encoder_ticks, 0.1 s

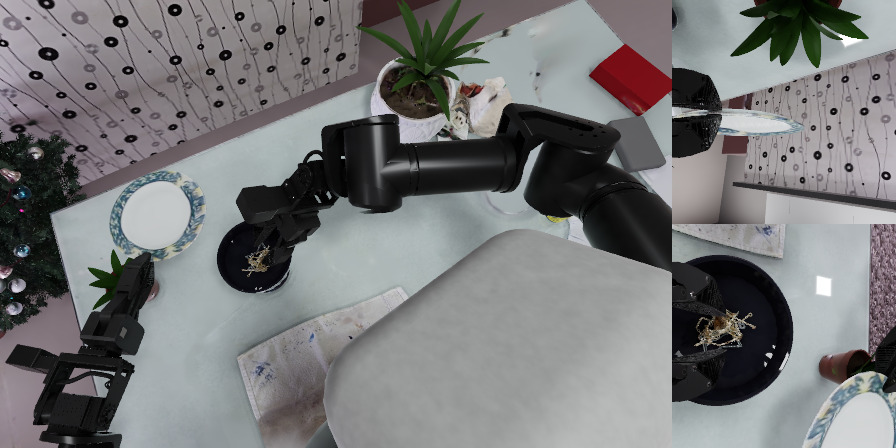R joints -63 -21 80 -101 -35 49 36, 371 142 127, -9 61 -79, 99 14 0, 33. L joints 39 37 28 -114 132 30 9, 408 334 194, 87 -40 -30, 27 -12 95, 3. Camera 152 62 858, 29 -10 -95, -34 -94 0
1328,1804,2957,901,1655,2602,2452,33,2494,2469,2367,746,3553,2386,2147,3

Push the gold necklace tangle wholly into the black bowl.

1326,1805,2953,896,1653,2609,2451,34,2494,2469,2367,746,3553,2386,2147,0
